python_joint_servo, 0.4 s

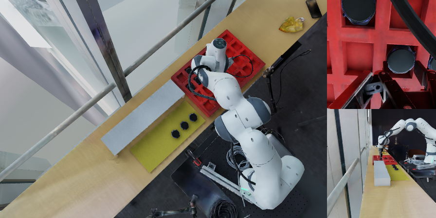R joints 4 52 -33 -90 37 133 -49, 636 -287 54, 1 -1 -100, -8 100 -1, 44. Camera 341 362 1466, 20 -19 -96, -67 -74 1
arm.servo_j([0.064, 0.907, -0.585, -1.570, 0.644, 2.318, -0.862])
arm.gripper.move(0.044)

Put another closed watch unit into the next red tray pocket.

arm.servo_j([0.254, 0.737, -0.636, -1.842, 0.641, 2.395, -0.799])
arm.gripper.move(0.064)
